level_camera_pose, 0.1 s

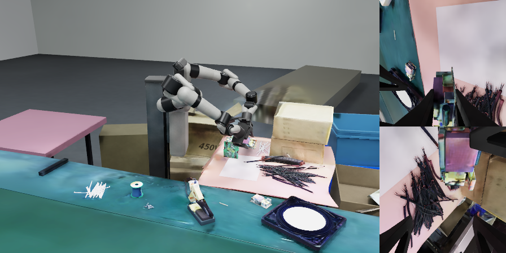R 303 671 1611, 61 66 44, 41 -74 54, 66. L 289 686 1712, -21 79 -57, 33 61 72, 22. Base. Camera 863, 0 34 94, 100 0 0
R576668653561566544541426554066 L572671678479579443533561572022 B500500500

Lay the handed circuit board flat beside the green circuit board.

R575671655559567545543427553068 L572672675478578442531563571008
